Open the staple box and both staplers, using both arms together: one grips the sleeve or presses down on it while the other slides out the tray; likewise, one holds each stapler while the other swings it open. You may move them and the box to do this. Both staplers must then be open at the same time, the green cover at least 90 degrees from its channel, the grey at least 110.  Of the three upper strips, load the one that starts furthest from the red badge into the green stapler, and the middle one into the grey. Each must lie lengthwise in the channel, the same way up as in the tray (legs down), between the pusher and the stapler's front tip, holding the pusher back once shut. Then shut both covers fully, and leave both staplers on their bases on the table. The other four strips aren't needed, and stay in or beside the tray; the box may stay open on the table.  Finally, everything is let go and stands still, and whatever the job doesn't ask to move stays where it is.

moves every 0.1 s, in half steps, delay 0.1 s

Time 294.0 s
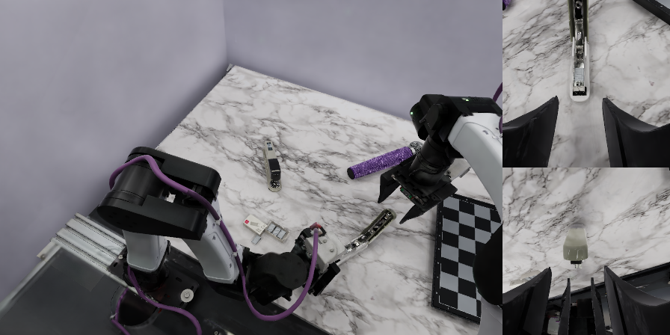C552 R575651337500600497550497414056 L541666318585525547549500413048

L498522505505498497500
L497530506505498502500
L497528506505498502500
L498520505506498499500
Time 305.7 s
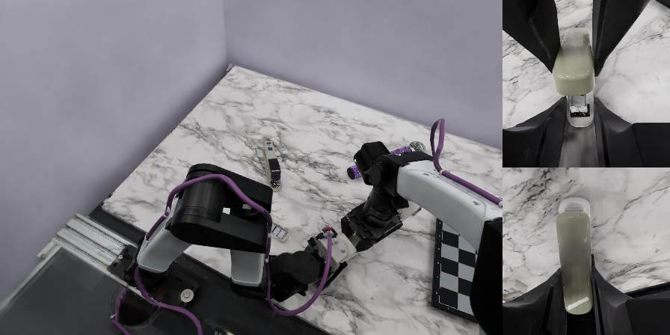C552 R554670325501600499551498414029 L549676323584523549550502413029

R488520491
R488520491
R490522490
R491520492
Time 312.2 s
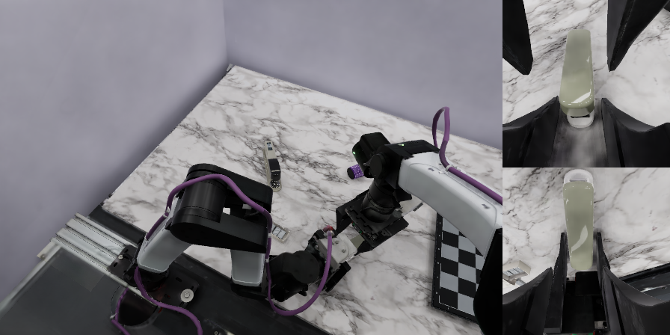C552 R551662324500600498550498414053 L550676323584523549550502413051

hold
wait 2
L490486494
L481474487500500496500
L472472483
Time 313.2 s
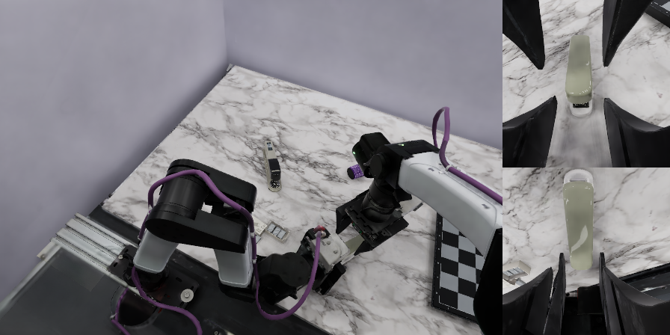C552 R551662324500600498550498414053 L545669320585519549550500413051

L484506493
L483512494499500507500
L479514491499500510500
L478514489499500510500
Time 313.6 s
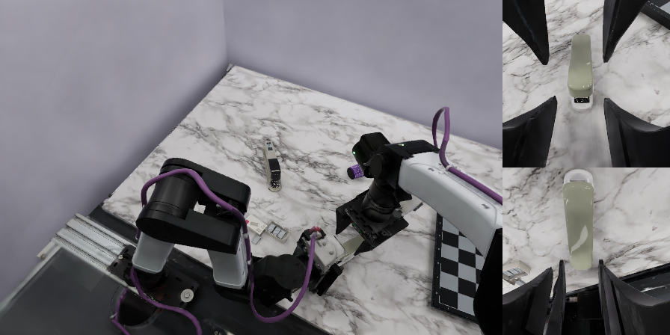C552 R551662324500600498550498414053 L543668319585519549550501413051

L482514492500500509500
L485516494500500509500
L489520497500500509500
L492518498499500507500
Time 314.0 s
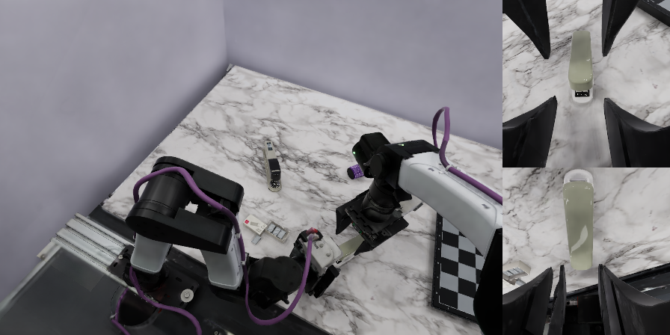C552 R551662324500600498550498414053 L541668319585520549550501413051

L494514497498500505500
L494514497498500505500
L495514498
L496510497
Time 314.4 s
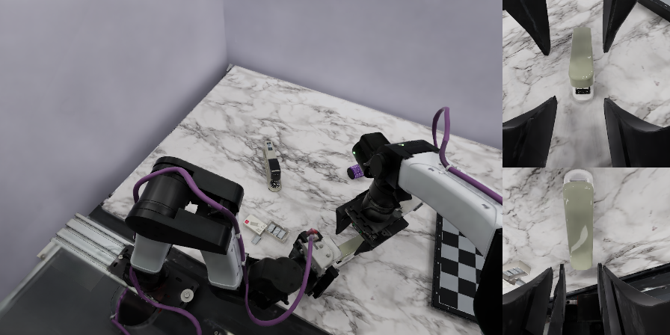C552 R551662324500600498550498414053 L541670318584522549550502413051

L497506499
hold
hold
hold
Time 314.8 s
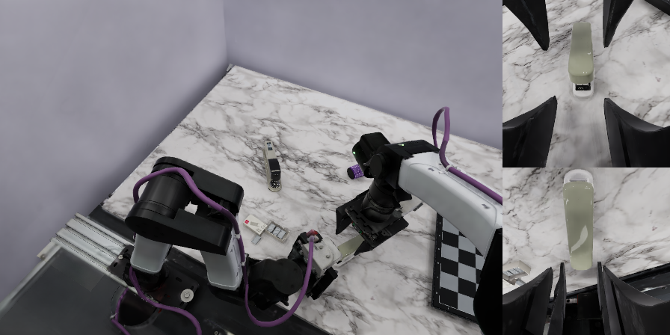C552 R551662324500600498550498414053 L541670318584523549550502413051

hold
R499504498500500500460
R498506497500500500460
R500508496500500500465
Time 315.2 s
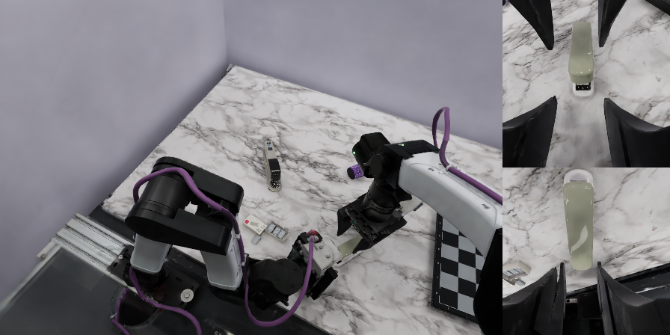C552 R551663324500600497550498414014 L541670318584523549550502413051

R499510494500500500493
R498508497
R496506497
R496504500
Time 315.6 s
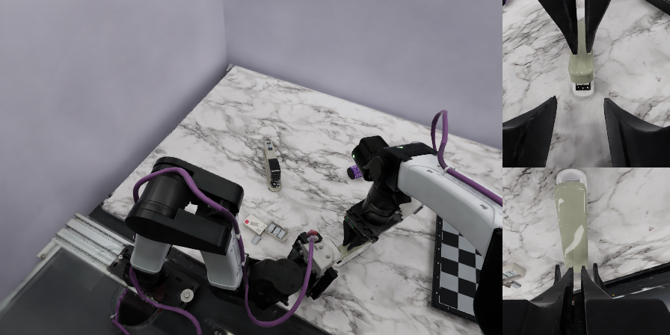C552 R552664323500600496550496414008 L541670318584523549550502413051

R496502500
R496510500
R494516501
R494518501
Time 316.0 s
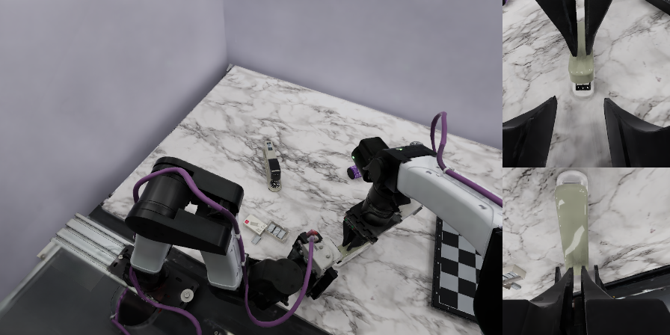C552 R552666323500600496550496414008 L541670318584523549550502413051

R492518502
R493518504
R494518501
R494518501
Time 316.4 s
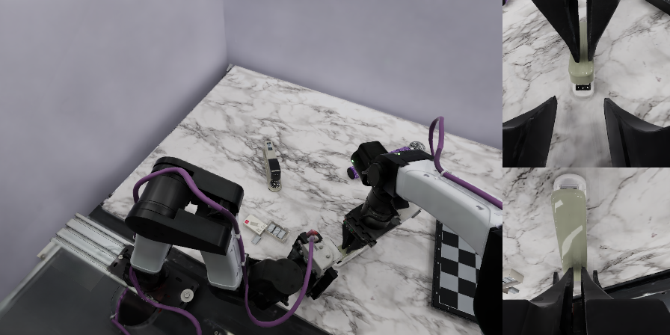C552 R552667323500600497550497414008 L541670318584523549550502413051

R494522501
R493520499
R494518501
R494514501
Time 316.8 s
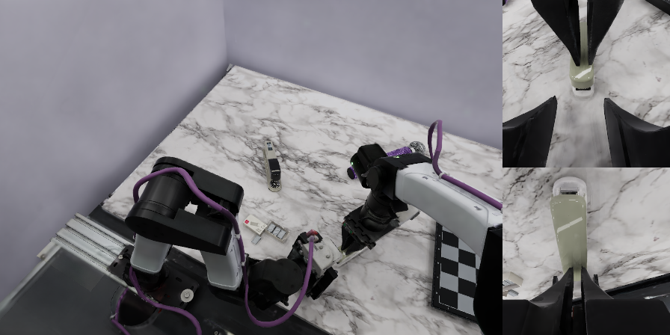C552 R551669322500600497550498414008 L541670318584523549550502413051

R496512500
R496512500
R494512501
R496510500
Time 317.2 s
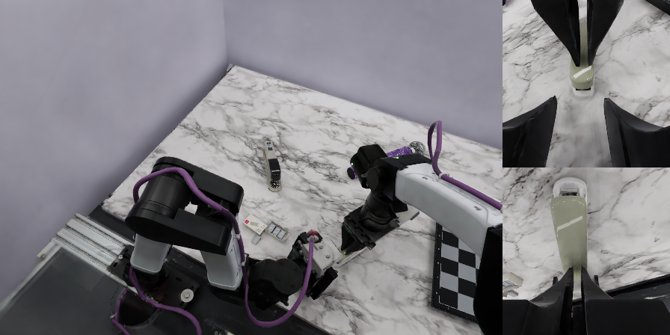C552 R551669323500600498550498414008 L541670318584523549550502413051

R496508500
R496506500
R496506500
R496506500
R497506499
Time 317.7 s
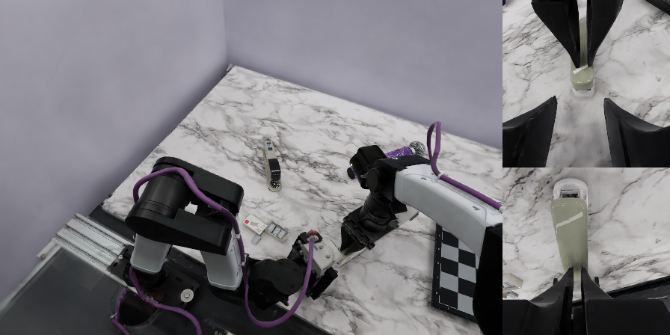C552 R551669323500600498550498413008 L541670318584523549550502413051

R497504499
R497504499
R497504499
R497504499
R497504499
R497504499
R497504499
R500496500
R500488500
R501480502
R501472502
R504454503
R506438506
R508426507
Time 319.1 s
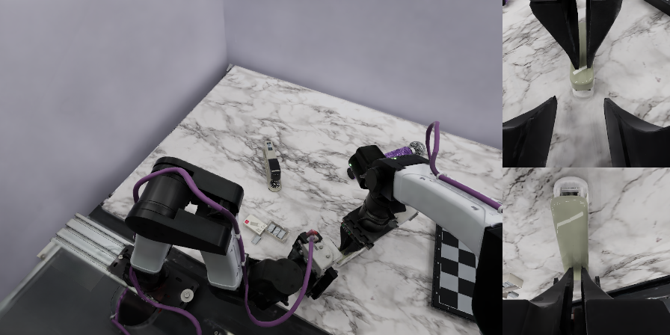C552 R551668323500600497550497413008 L541670318584523549550502413051

R510422506
R510436501
R512448498
R511456496
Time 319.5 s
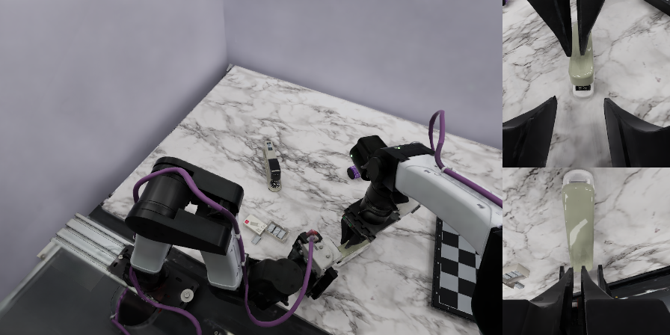C552 R551664324500600497550497413008 L541670318584523549550502413051

R511458499
R510458501
R511458503
R509462504
